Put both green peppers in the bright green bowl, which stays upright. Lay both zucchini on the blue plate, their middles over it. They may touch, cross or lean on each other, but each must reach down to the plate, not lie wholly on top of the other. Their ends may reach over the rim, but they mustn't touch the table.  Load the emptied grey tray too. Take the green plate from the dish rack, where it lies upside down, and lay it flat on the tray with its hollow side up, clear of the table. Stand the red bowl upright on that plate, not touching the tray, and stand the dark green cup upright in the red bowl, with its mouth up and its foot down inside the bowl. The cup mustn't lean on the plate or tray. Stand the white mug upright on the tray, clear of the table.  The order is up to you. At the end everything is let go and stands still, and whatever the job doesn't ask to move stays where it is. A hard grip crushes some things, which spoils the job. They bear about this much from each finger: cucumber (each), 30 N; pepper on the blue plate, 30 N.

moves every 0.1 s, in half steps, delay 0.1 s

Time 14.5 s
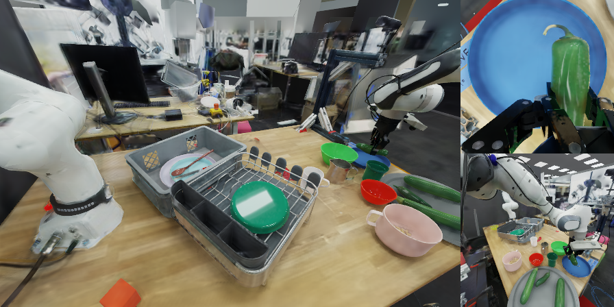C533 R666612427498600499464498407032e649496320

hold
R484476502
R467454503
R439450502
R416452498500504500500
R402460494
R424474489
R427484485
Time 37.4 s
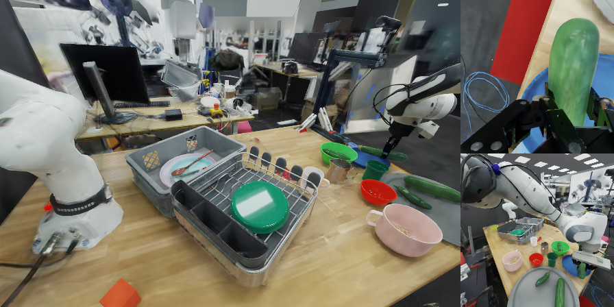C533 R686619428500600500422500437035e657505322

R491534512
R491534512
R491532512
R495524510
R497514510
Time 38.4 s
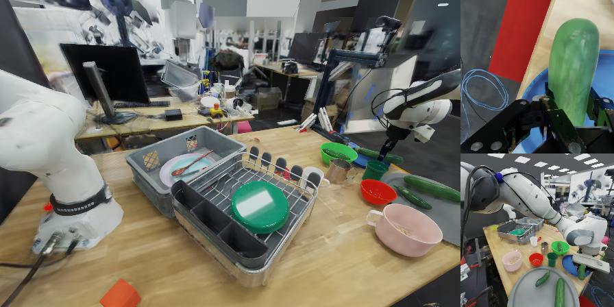C533 R685624430498600501422499437035e659509323

hold
R499498496
R499498496
R499498496
R499498496
R499498496
R499498496
R499498496
R501498496
R501498496
R501500496
R501498496497498499511
R499498496497498499511
R501498496497498499508
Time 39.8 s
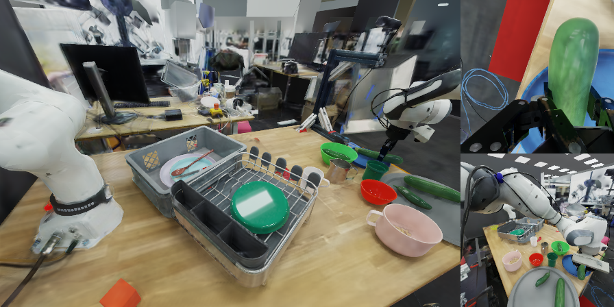C533 R685623430498600502422499437047e658509323

R501500496
R502502493
R504504492
R504504492
R502502495
R501502496
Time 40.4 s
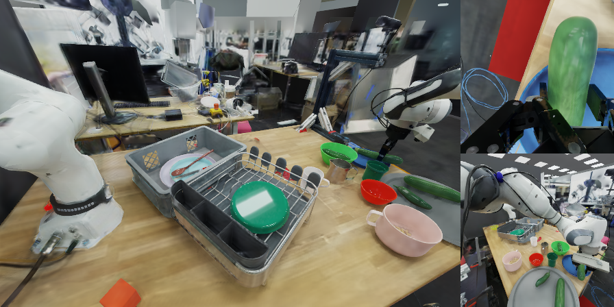C533 R685623430498600501422499437046e658508323

hold
R500470500
R501440502
R506416492503498501500
R507402478503496503500
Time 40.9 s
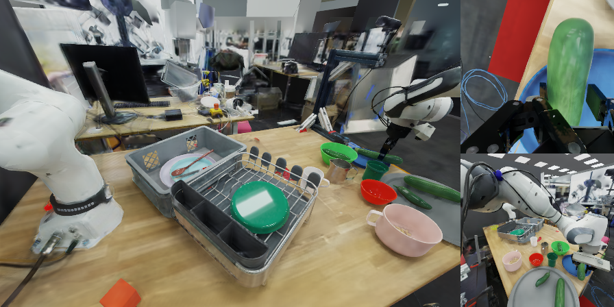C533 R685619430498600501423500437046e658505322

R515422446504494505515
R521444416502492506515
R523466403505492507512
R526482398506492506500
R523488397509492507500
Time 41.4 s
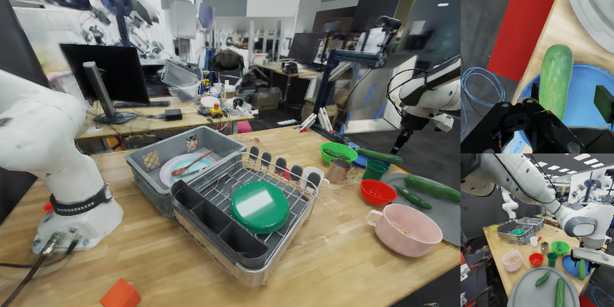C533 R689609421497600501426498433061e659491318

R519488398512492509500
R508488421512494509500
R509484423512494511500
R510484425512494511500
R516484418514494510500
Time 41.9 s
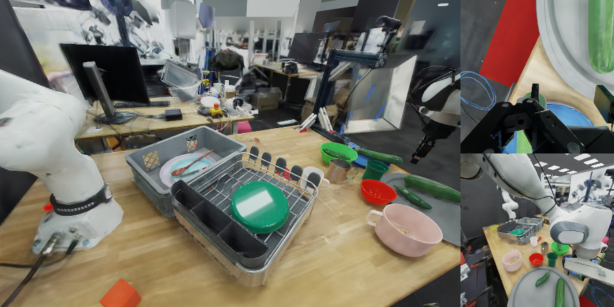C533 R695608402493600502430496429061e661477310

R514484436513496508500
R515484433513496506500
R512484438515494505500
R512486443515494505500
R512486449514496504500
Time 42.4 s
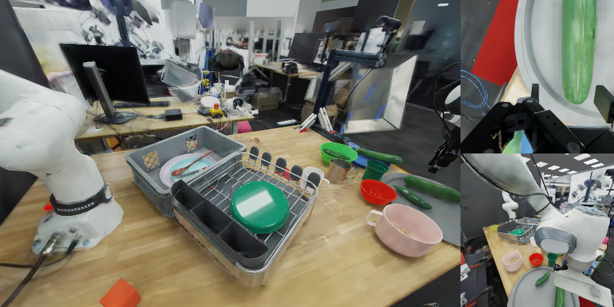C533 R699608387489599504433496426061e665470303

R510486467511498502500
R506494481511498502500
R502500493511498502500
R502508499513498502500
R506510504511500500500
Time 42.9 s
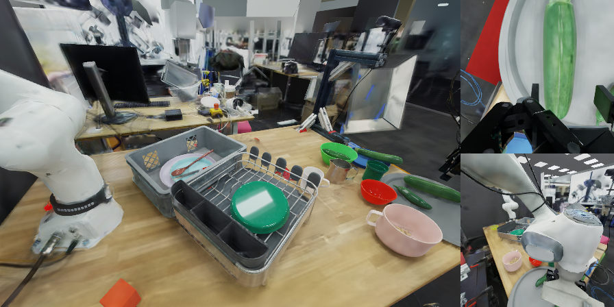C533 R700609380487599505435495424061e667466299

R506510506511500500500
R507508508511500500500
R508508510511500500500
R508508512511502500500
R508506516510502499500
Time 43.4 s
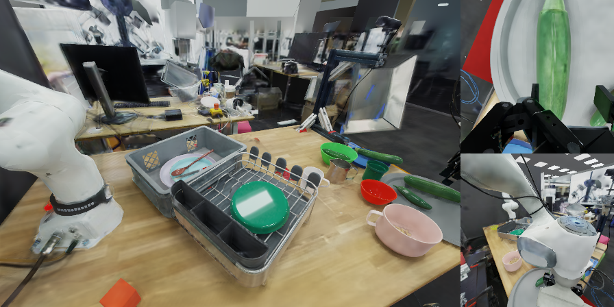C533 R701611377486599506436495423061e669466299

R507502521510502499500
R508500523510502499500
R506500523510502499500
R508498523508502499500
R508498523508504499500
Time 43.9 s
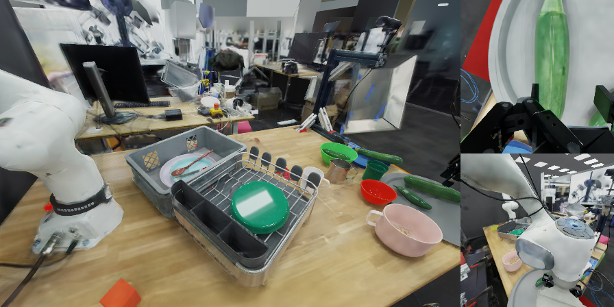C533 R701612377486599507436496423061e669466299

R507500519506502500500
R505500515
R504502511
R503502508
R502502506
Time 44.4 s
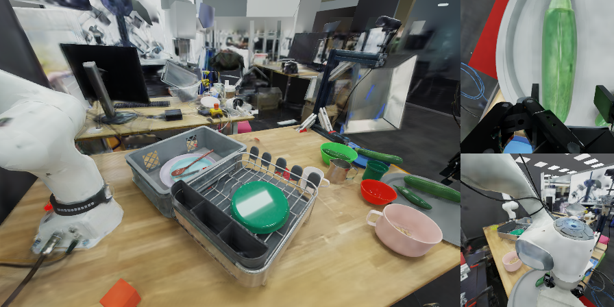C533 R701611378486598510436499424061e670466299

R500502506
R502504506
R501504504
hold
hold
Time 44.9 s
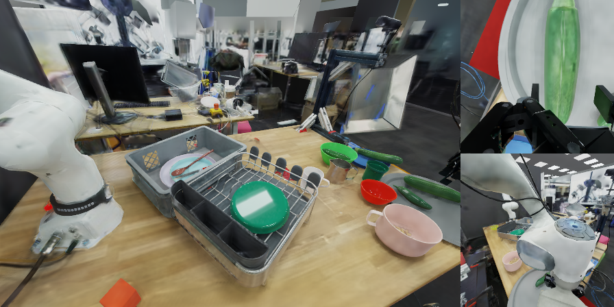C533 R702612379486598510436499423061e670467299

hold
hold
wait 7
R497522499500496500500
R496542499500492500500
R496556499500490500500
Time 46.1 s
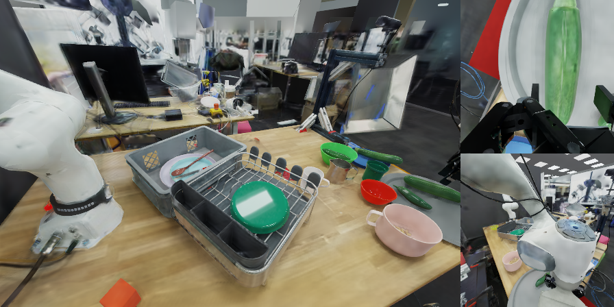C533 R701613379486598510437499423061e671468300

R497554503502492499500
R501550510
R502544512
R501536515
R501532515
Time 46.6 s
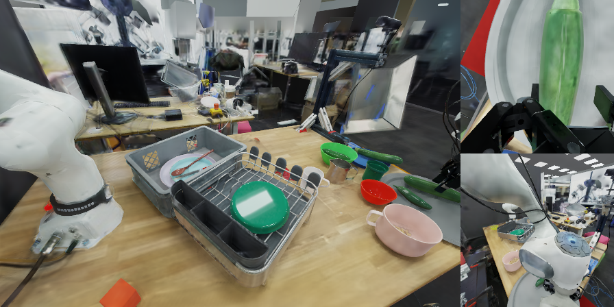C533 R700621378485598509440498420061e672472303

R501528515
R502526512
R502524512
R501522510
R501520510
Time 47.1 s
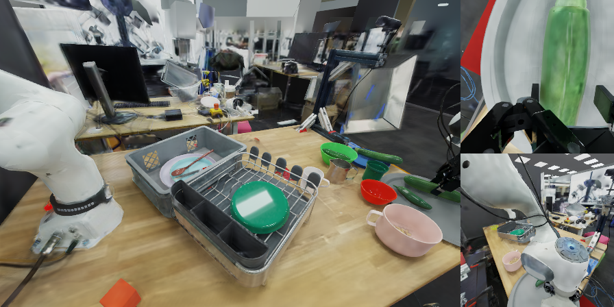C533 R700625379485598509440498420061e673475305

R503516509
R503512509
R503508509
R503506509
R503506508
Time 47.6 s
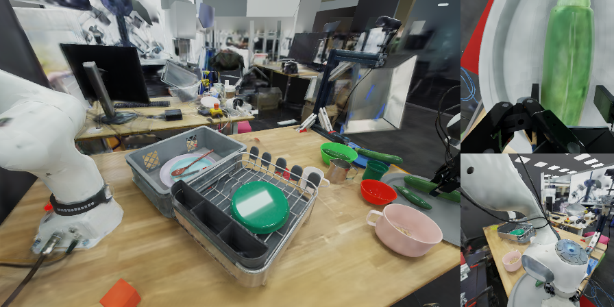C533 R700626379485598509440498420061e674476306

R502506506
R503506503502500499478
R503504501500500500478
R501500502500500500482
R500498500500500500492
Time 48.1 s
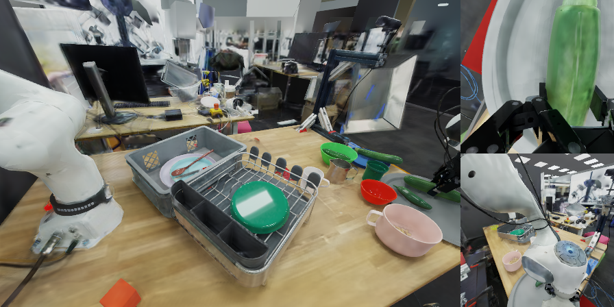C533 R700627380485598510439499420040e674476306

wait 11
R498474501
R498452501
R491426510497504499500
R483404517495508498500
R482418509493508498500
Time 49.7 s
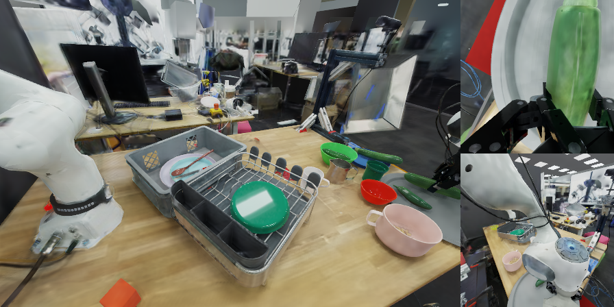C533 R700622383486598512439501421040e673474305

R486442496493506498500
R493468486493504498500
R501486474491502499500
R505494471490502497500
R503492473490502497500
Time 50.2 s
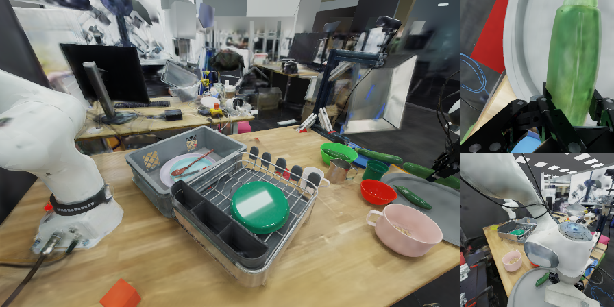C533 R698616385486598512437500422040e670470303

R502490480493502498500
R496488489
R496490495
R497492497
R499498498
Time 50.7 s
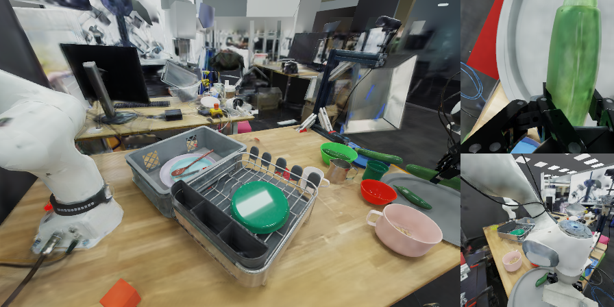C533 R698614383487599509437499423040e669469302

hold
R503504501
R503504503
R501504504
R501504504
R501504504
R501504504
R501504504
R501504504
R501504504
R501504504
R501504504
R501502504
R501502504
R502500506
R502500506
R485498531499502498500
R468496554499506498500
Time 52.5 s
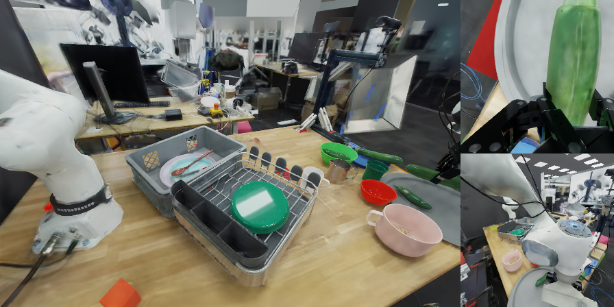C533 R698614383487599509437499423040e668470303

R451494572497510497500
R439496581495512498500
R440496583494512496500
R444498581494512496500
R450498581492514494500
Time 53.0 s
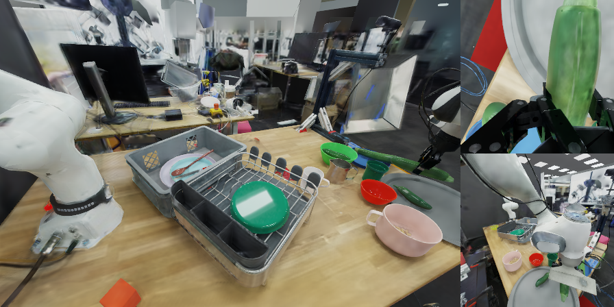C533 R687612397489599509433499426040e663473307

R452498580492514494500
R454498582492514494500
R453498584494514496500
R451498585494514496500
R451500585494514494500
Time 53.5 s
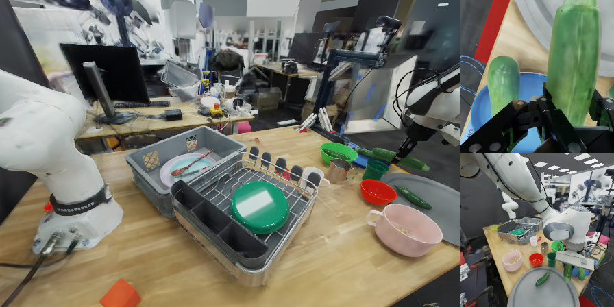C533 R677611411492599507428499431040e656480312

R453510584494514494500
R456520579494512494500
R467524563494510494500
R483538542496508495500
R495546527496506495500
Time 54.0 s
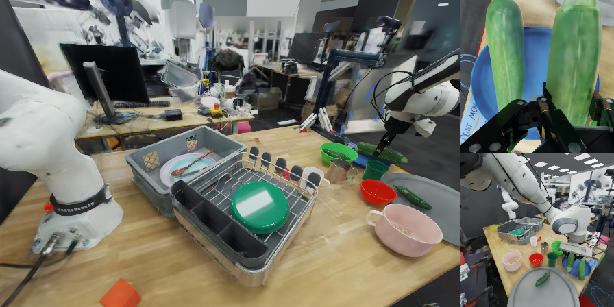C533 R668613423494600505424499435040e652490317

R502548516497506497500
R502542512497506497500
R501530510497504497500
R499522509
R500518506
